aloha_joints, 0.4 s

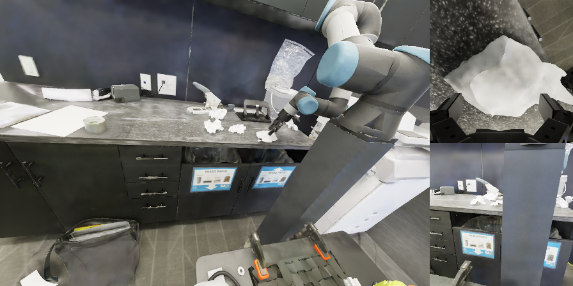R joints -209 -27 141 -206 -70 95, 387 36 55, 18 29 -94, -84 55 0, 84. Camera -331 623 431, 80 -27 -53, -21 -96 18
[-3.644, -0.463, 2.463, -3.598, -1.224, 1.651, 0.99]

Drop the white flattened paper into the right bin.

[-3.639, -0.399, 2.428, -3.629, -1.224, 1.655, 0.99]
